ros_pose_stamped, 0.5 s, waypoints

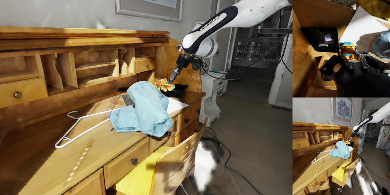R 806 -268 133, 47 0 -88, -14 99 -7, 44. Camera 370 641 390, 53 -77 -34, -83 -56 -1
pose: {position: {x: 0.8059, y: -0.2680, z: 0.1334}, orientation: {x: -0.075, y: 0.967, z: -0.018, w: 0.242}}
gripper: {position: 0.0436}

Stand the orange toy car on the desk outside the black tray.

pose: {position: {x: 0.8017, y: -0.2363, z: 0.0908}, orientation: {x: -0.065, y: 0.968, z: 0.018, w: 0.243}}
gripper: {position: 0.0037}
